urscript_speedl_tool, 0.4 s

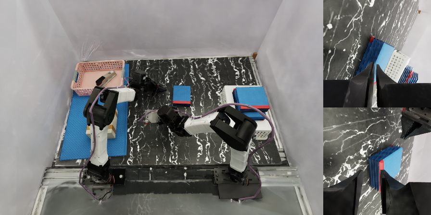R -4 890 528, -31 55 77, 8 -80 60, 28. L -34 898 669, 59 56 57, 41 -83 38, 0. Camera 960, -4 85 52, 100 5 0

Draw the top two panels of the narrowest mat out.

speedl(in_tool([-0.018, -0.022, 0.011, -0.13, -0.10, -0.21]), a=5) # right
rq_move(176) # right
speedl(in_tool([-0.001, 0.000, 0.002, 0.01, 0.00, 0.00]), a=5) # left
rq_move(255) # left
